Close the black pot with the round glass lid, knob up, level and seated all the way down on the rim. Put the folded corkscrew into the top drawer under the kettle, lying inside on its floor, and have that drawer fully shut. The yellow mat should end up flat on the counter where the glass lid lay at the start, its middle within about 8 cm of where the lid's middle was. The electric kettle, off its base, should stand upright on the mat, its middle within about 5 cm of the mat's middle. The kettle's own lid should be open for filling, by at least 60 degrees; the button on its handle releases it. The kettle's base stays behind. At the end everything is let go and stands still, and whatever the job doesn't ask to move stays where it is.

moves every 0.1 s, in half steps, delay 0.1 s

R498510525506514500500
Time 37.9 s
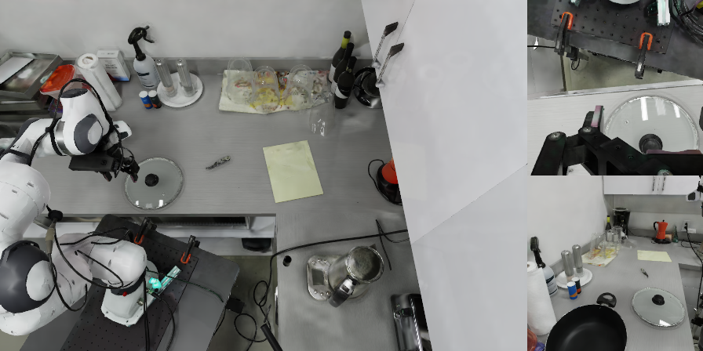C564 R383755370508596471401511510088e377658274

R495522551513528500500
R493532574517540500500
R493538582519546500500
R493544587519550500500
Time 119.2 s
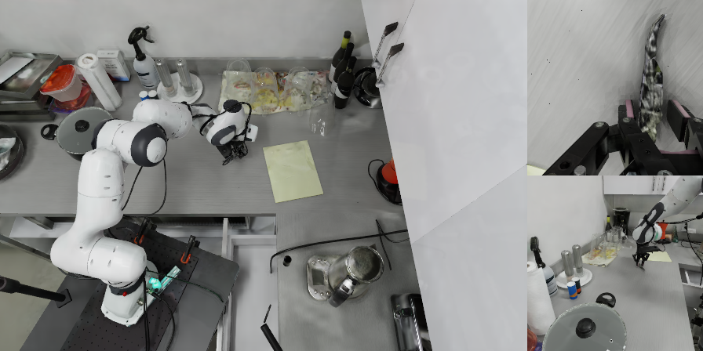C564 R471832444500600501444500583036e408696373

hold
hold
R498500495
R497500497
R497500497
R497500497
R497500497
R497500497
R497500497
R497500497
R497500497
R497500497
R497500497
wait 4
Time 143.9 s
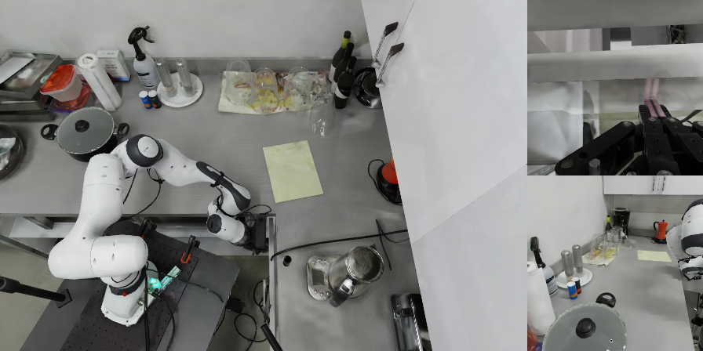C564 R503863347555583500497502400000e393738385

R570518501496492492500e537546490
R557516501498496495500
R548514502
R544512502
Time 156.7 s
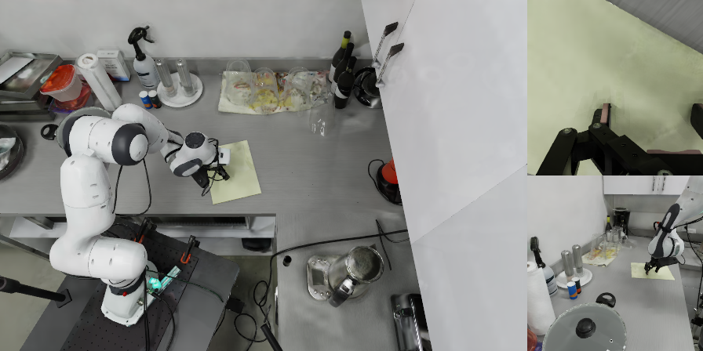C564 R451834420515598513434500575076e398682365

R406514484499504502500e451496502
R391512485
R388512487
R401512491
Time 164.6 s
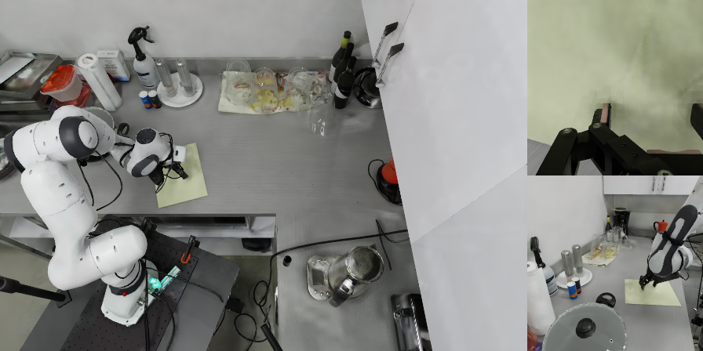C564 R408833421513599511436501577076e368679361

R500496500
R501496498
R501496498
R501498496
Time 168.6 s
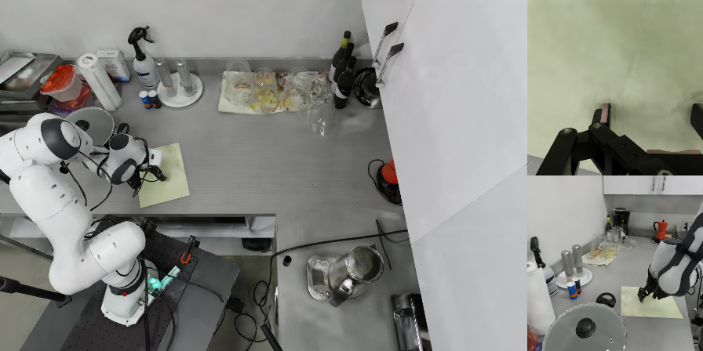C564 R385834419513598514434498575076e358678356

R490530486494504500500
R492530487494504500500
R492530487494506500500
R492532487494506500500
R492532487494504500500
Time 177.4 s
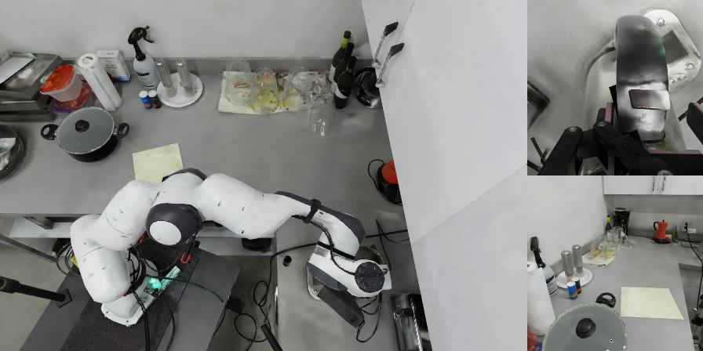C564 R565781295507599514423497564070e450687323

R527534497492504497500
R526524492495504496500
R524514491495504496500
R522508491497504497500
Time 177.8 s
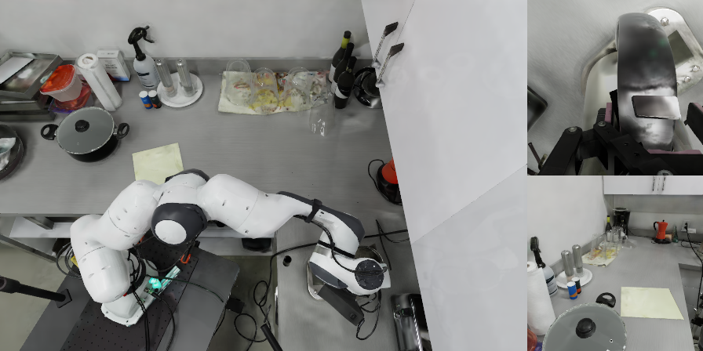C564 R566785296507599512423498564070e452689324

R520508492495504496460
R520508492495504496460
R515508493496504499460
R509510499498502499460
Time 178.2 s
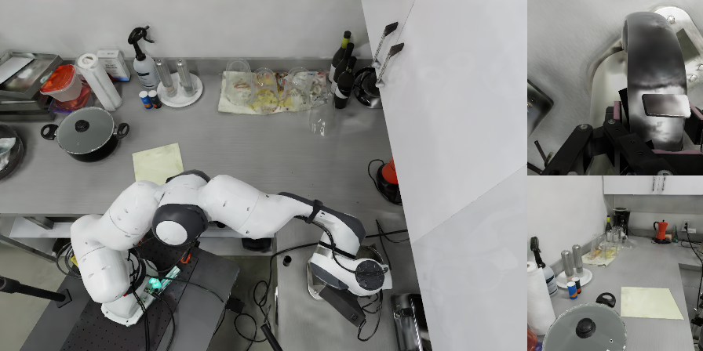C564 R568785295509599511424499565052e452690324

R508508503498502499460
R510504508498502499462
R510504508498502499462
R510504508498502499462
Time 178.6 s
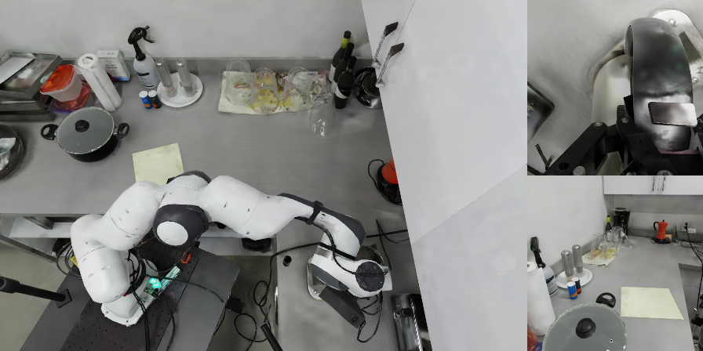C564 R568786294508599511424499565039e452690324

R510504508
R510504508
R510504508
R510504508
R510504508
R510504508
R510504508
R510504508
R510504508
R510504508
R510504508
R510504508
R510494508
R510484508
R510474508
R510464508
R510464508
R510466508
R509466505
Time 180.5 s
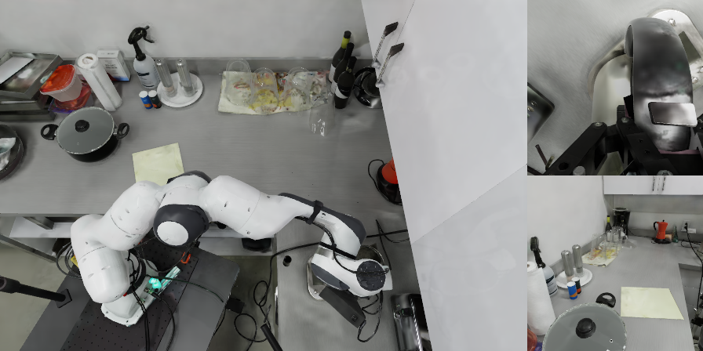C564 R568786295508599511424499565039e452690324

R509466505
R509466505
R509466505
R509466505
R509466505
R509466505
R509466505
R509454505
R509440505
R509428505
R509416505
R507418505
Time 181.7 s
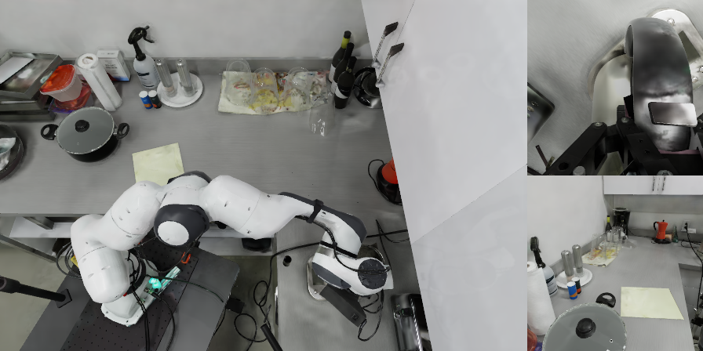C564 R568785295507599510425499566039e453691324

R506422502
R500430500
R495438496
R493440495
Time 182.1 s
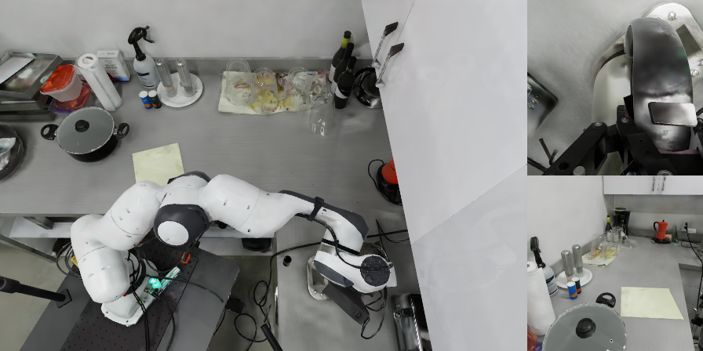C564 R570782296508599510425500566039e453691324

R493440495
R492446497
R493456502
R492474506
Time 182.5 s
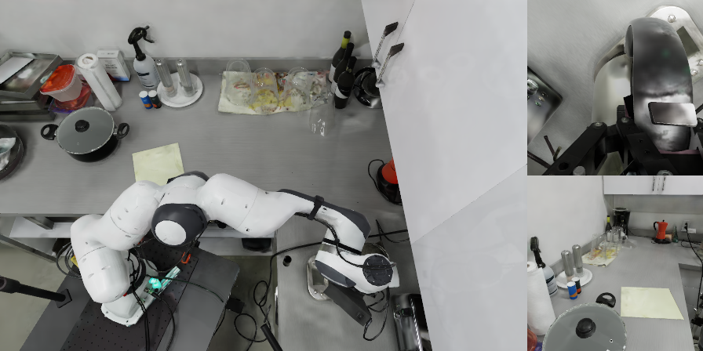C564 R570777295508599509425500566039e452689323

R494492506
R494506504
R495514502
R496514501
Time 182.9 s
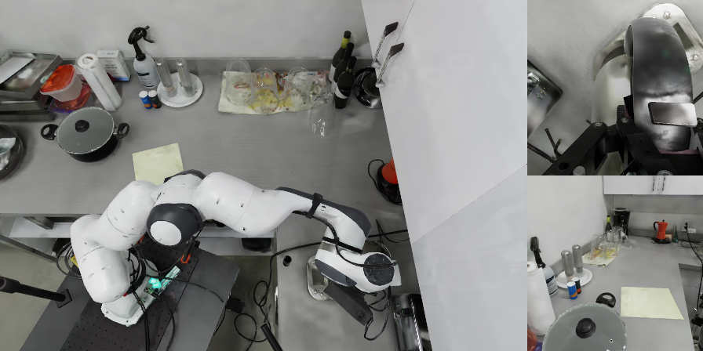C564 R569774295508599510425500566039e451687323

R500510500
R505504498
R507500498
R510498497
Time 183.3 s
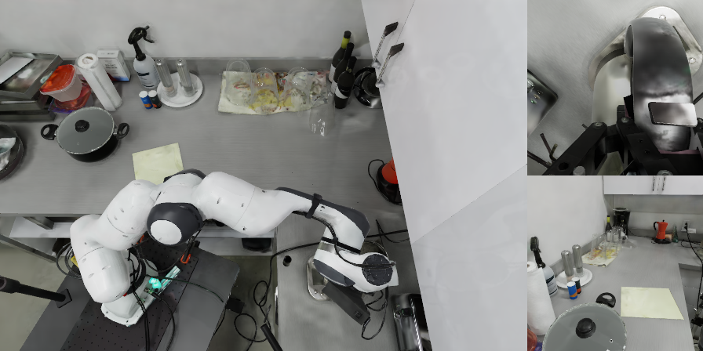C564 R568775296507599510425498566039e450687323

R507498498
R507498498
R504500499
hold
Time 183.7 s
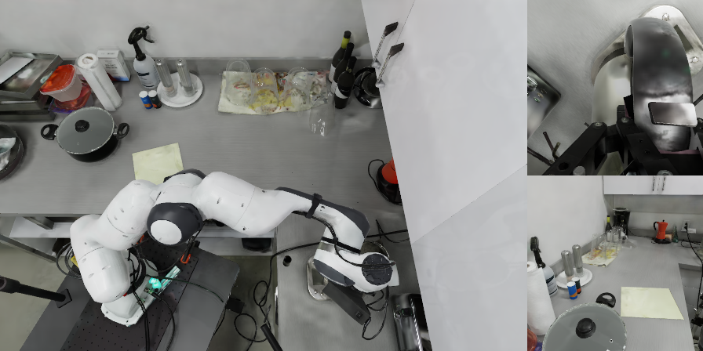C564 R569775295508599510425500566039e450687323

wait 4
R481476517501496498490
R464452536501492498490
R442432563500486500490
R424418584502482501490
R418434614504476501490
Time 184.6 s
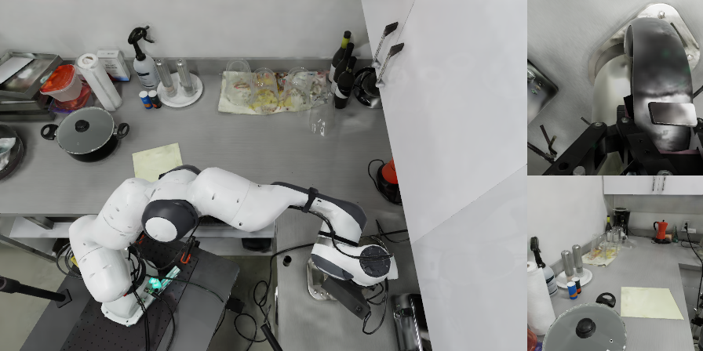C564 R567770300509599509422501563039e447684325

R417454634506472502490
R422478646504468501490
R429494651502466501490
R436500649500464500490
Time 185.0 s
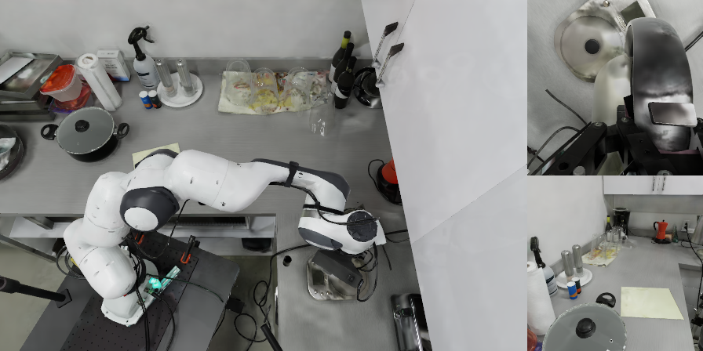C564 R558763320507599511415500552039e437675329

R440502644500462500490
R435498638503460499490
R428496634503460499490
R411494624503460499490
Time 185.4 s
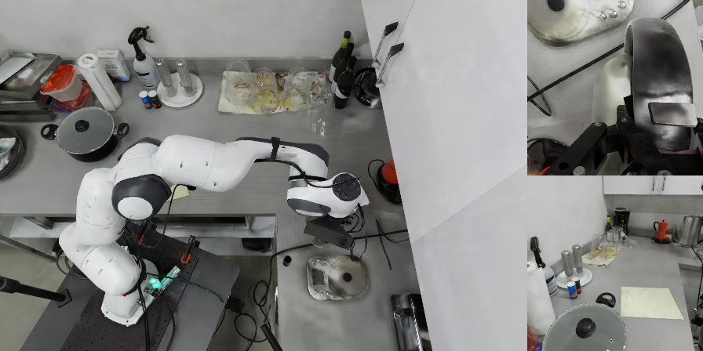C564 R550764343504599512407500536039e430672335

R396494616503458499490
R377494604504458499490
R364496593504458499490
R349496575506458502490
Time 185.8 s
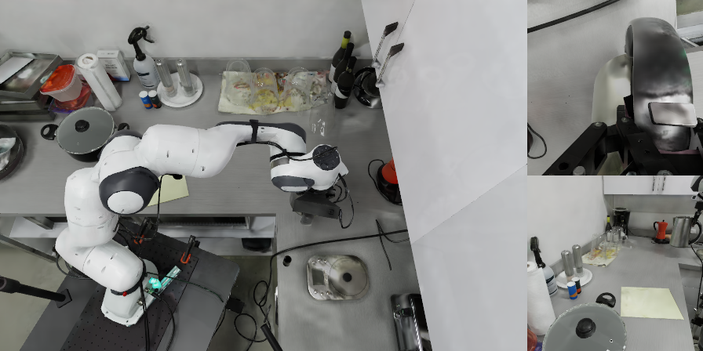C564 R537764363503599511401501517039e421668336

R341496563506458502490
R332498550506460502490
R329498542508462503490
R326498539508464503490
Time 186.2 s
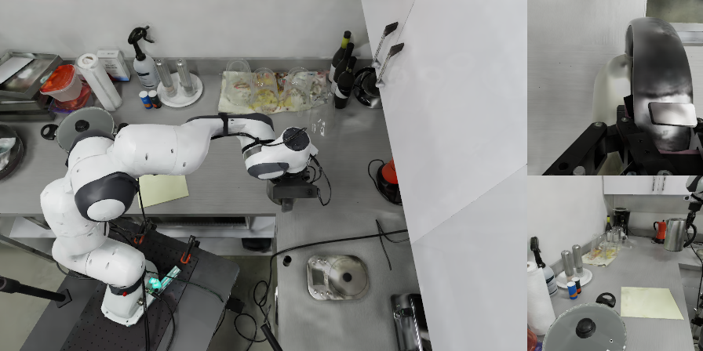C564 R517765374500600510400501496039e411660328

R326498539509466503490
R327496542509468503490
R326496544509468503490
R328496544509468503490
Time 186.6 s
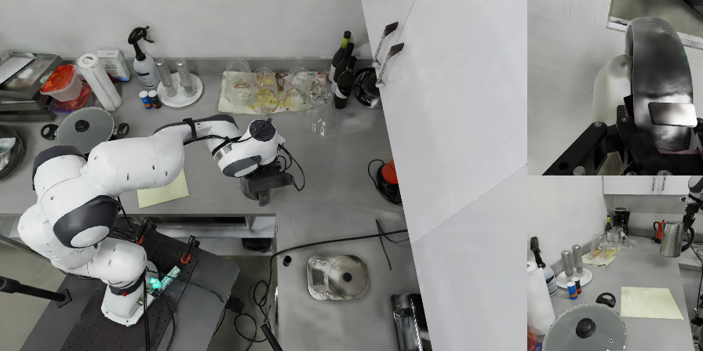C564 R493767381498600509403500477039e404655314

R333496544509468503490
R335498542508468503490e471496412
R338500541508470503490e472498427
R340502540506470502490
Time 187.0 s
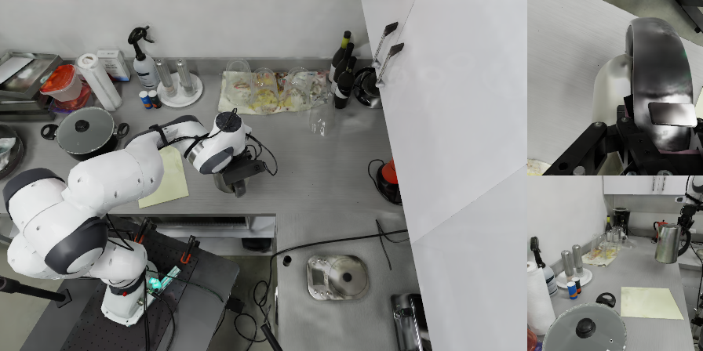C564 R469767389495599511409500459039e400653301

R346504536503470503490
R349506532501470503490
R348506534501470503490
R347506538501470503490
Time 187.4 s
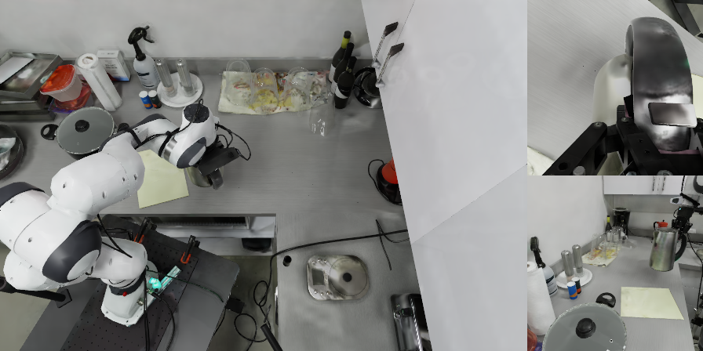C564 R446768396493599510418500443039e397653296

R347506538501470503490
R347506538501470503490
R346508540501472504490
R346508540502472505490
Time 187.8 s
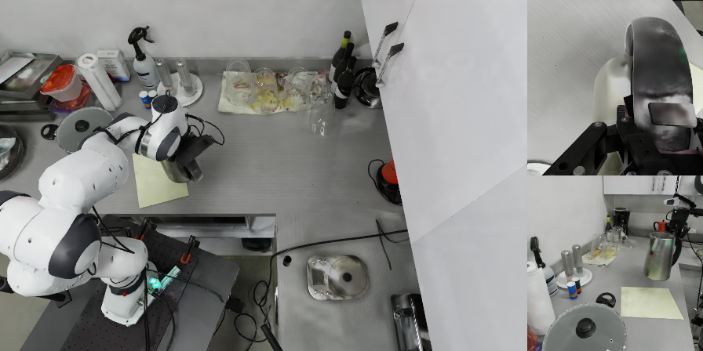C564 R423769403493599509430501428039e396653295

R346510542502472507490
R362530539499476508490
R380550535497480508490
R419578525497488508490
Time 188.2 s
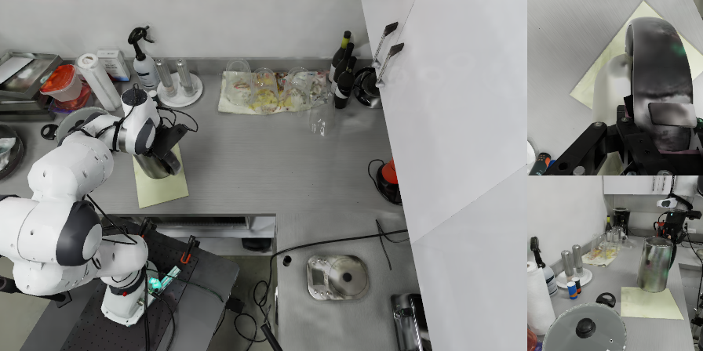C564 R401769409491599509443503418039e395653298

R454598518496494505490
R482582509496498505490
R499556504496500505490
R504528501
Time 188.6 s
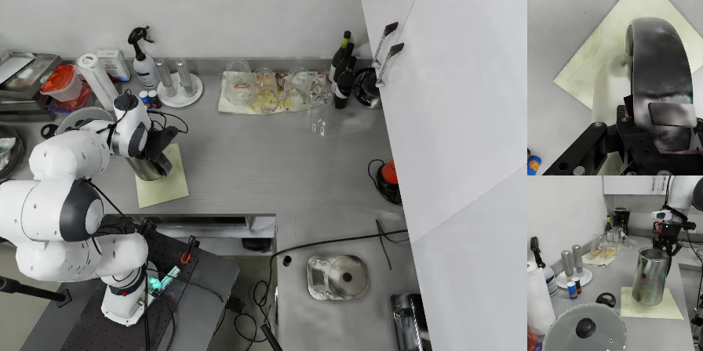C564 R392780412491599508447502415039e393652307

R503510503
R501502503498502506490
R501500503498502506490
hold
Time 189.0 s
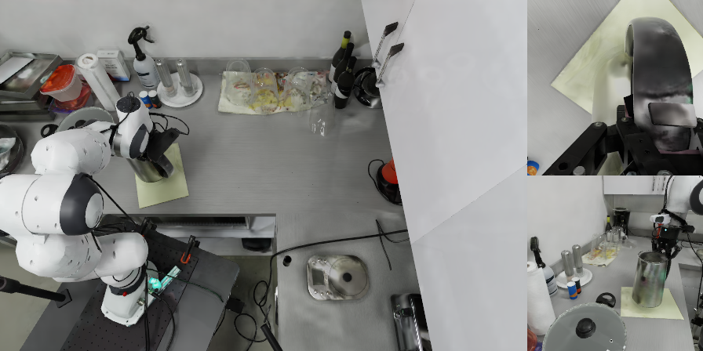C564 R392782412490599508447502415039e392652309

hold
hold
R497502497
R497504497
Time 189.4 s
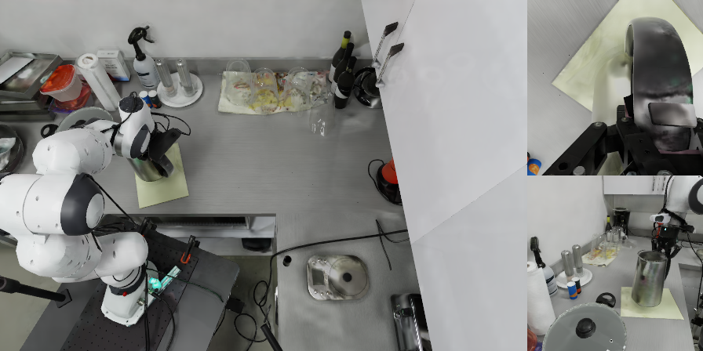C564 R393782413488599508447501415039e393652310

R499502497
hold
hold
hold
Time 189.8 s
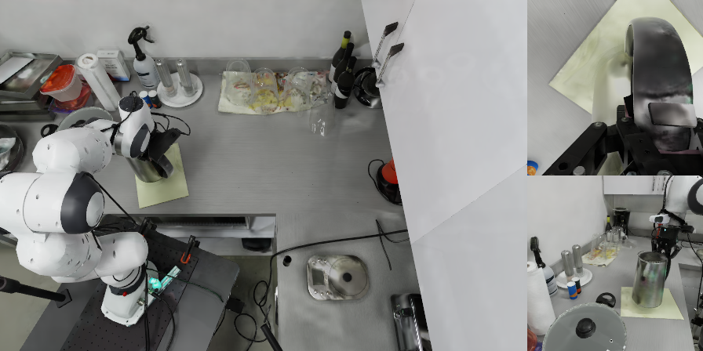C564 R392782412488599507447500415039e393653310

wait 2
R502516501
R503532503
R505538504
R504540508
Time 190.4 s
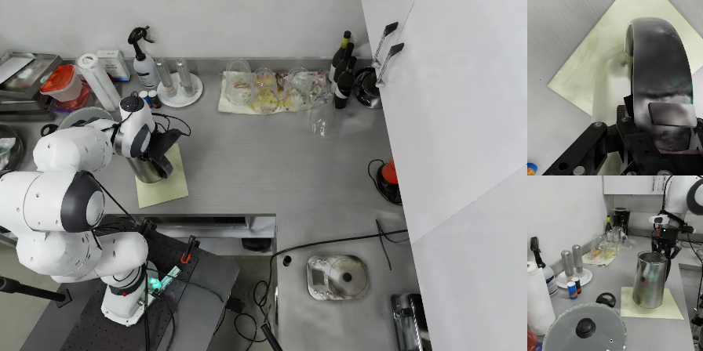C564 R392784412488599506447499415039e392653312

R503536510
R503532510
R501528509
R504524508
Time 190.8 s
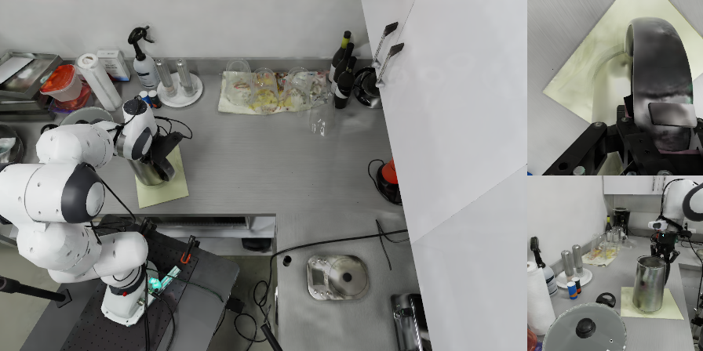C564 R392789412488599505447498416039e391653316

R504518508
R502512505
R502506505505498498530
R502506505505498498530
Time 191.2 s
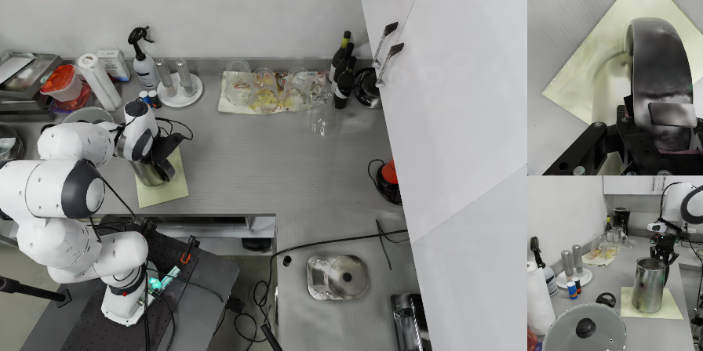C564 R392791412488599505447498416039e391653318

R502506505504498499530
R503510499503498499522
R499518489501500498513
R499520485
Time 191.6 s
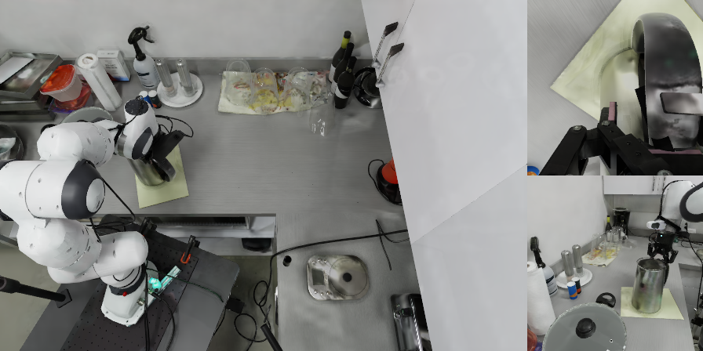C564 R393789415488599508447500415067e391653318

R500522483
R501518485
R503514491
R504508495
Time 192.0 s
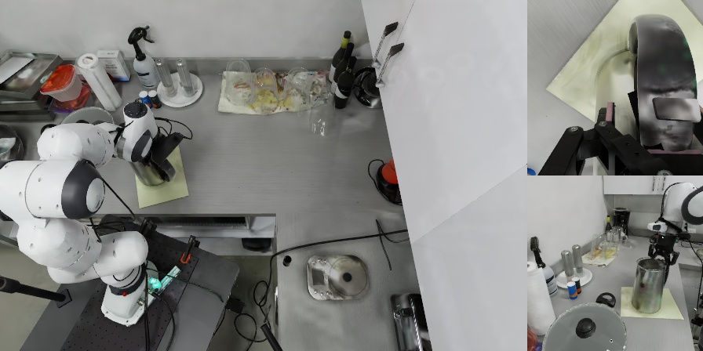C564 R392791413488599508447500415069e391653318

R504504499
R504502501
hold
hold
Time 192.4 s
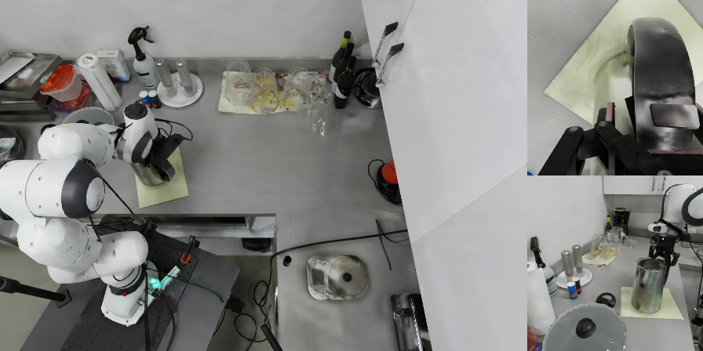C564 R392791413488599507447500415069e391653318

hold
hold
hold
hold
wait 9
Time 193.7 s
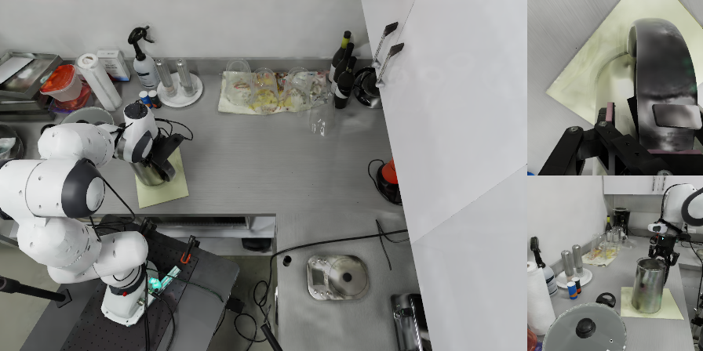C564 R393791413489599508447500415069e391653318

hold
R504474495506500508500
R510450489509500516500
R516426484514498526500
R513408475518496534500
R514406467524496542486
R512412460529494546485
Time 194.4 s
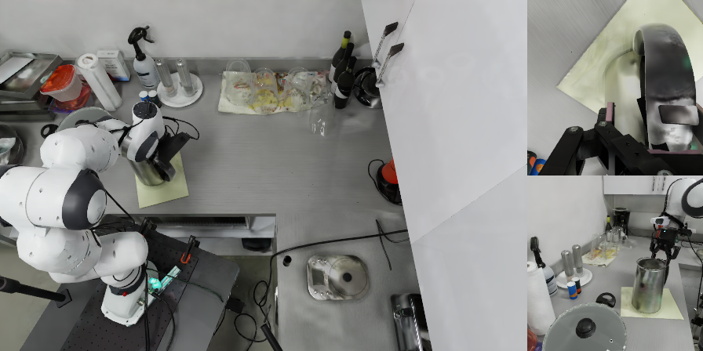C564 R398784413481597513445500416067e394653312

R513430458532494549465
R512444460535494552476
R493472472529494546460
R474496485524494536460
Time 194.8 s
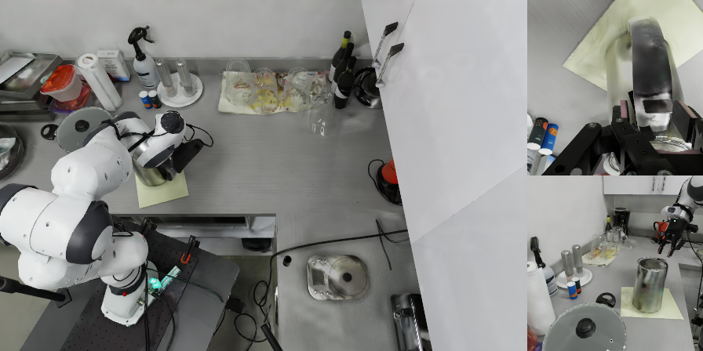C564 R404776409462589525445500417041e400653300

R461502495517494525464
R460504499512492515474
R466504501507494509484
R472508503506494506494
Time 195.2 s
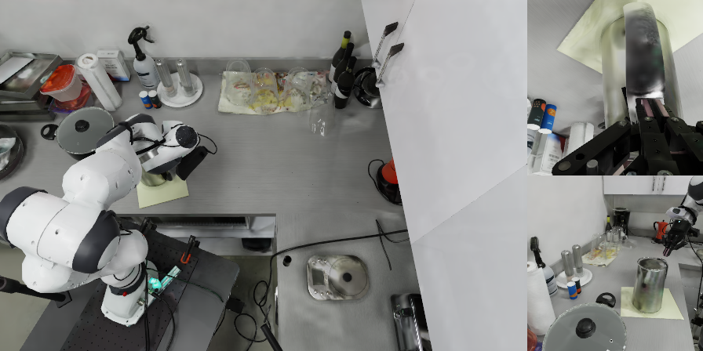C564 R403776408453583530445499416003e403654297

R473512505506496506500
R475516506507496505500
R477520507507498505500
R480520508506498502500
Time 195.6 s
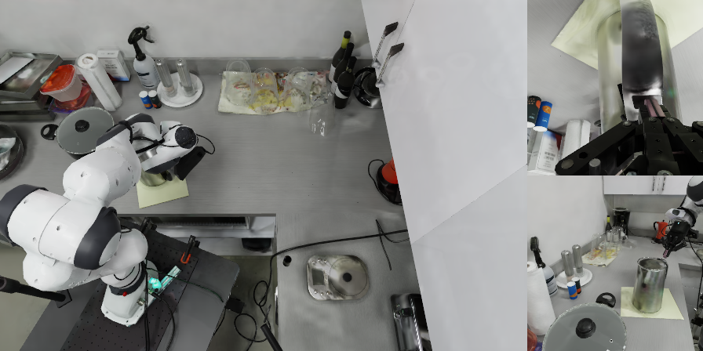C564 R400777408451582529446498416000e404654299

R480522508506498502500
R482522509506498502500
R485516507506498502500
R488514504
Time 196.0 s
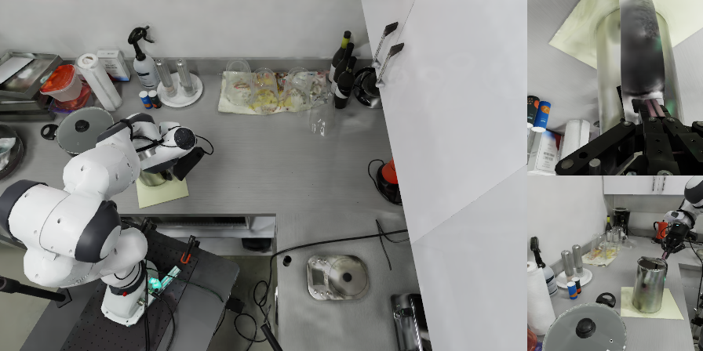C564 R399779409451582530446498416000e403654301

R488514504
R486514504
R486514504
R486514504
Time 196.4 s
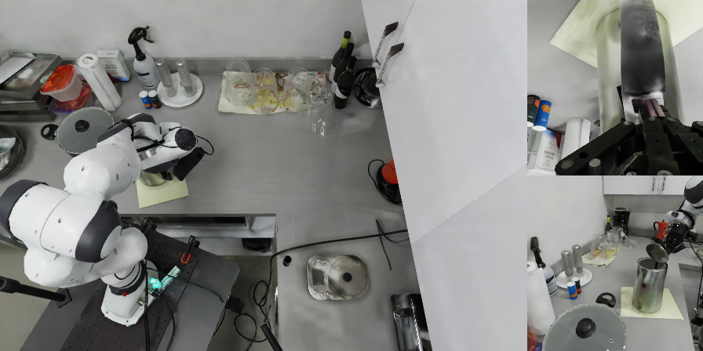C564 R399779409450581530446498416000e403654301

R486514504
R486514504
R486514504
R486514504
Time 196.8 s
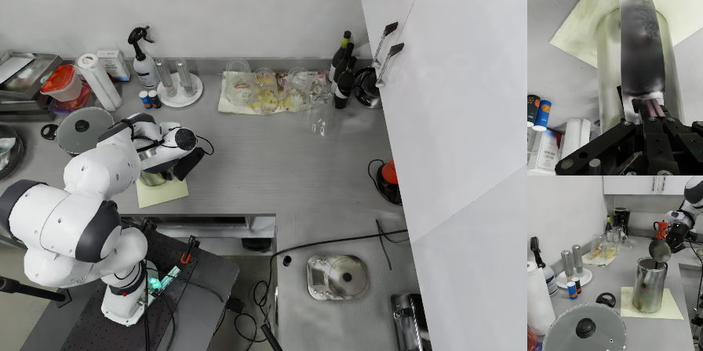C564 R399779409450581530446498416000e403654301

R486514504
R486514504
R502490494
R516466484
R532442475504498499526
R536416470505498504526
R535400466506500506540
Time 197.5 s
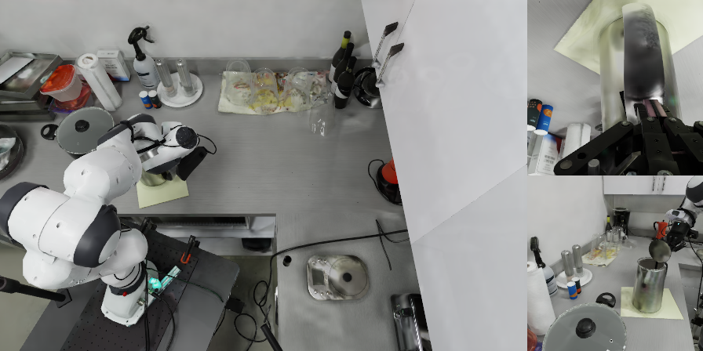C564 R402778408453583529447499415003e403654300

R533392465506500508540
R530394462506500508540
R530398462504498506540
R514426471504498506540
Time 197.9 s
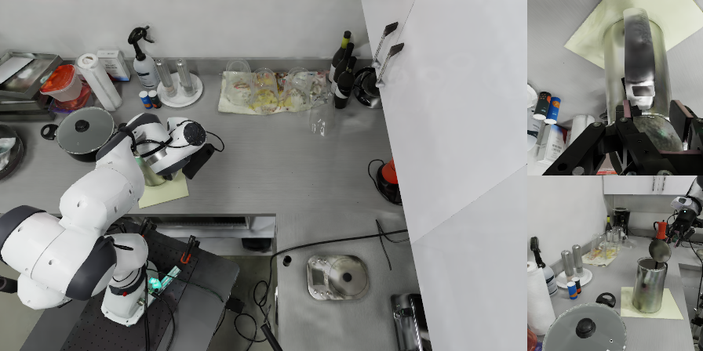C564 R411764403452583530446500416045e404656286

R498452480502498505538
R485474488502498505529
R481488493501496504519
R481492493501496504510
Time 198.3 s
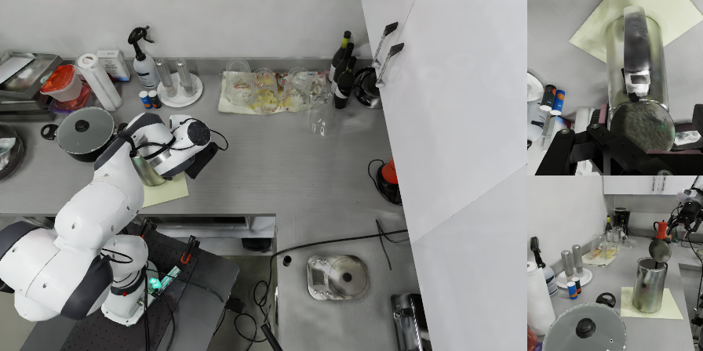C564 R414757401452582532446501416083e403657279

R483492494
R485492495
R491492497
R492494499
